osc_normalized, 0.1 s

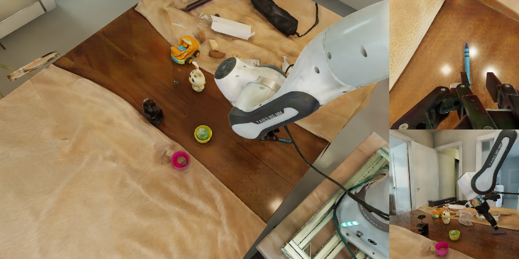R 339 21 49, -45 -33 -83, -61 79 1, 30. Camera 186 478 896, 36 -28 -89, -65 -76 -2

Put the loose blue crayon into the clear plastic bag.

[0.001, -0.002, 0.002, 0.000, 0.000, 0.000, 0.33]
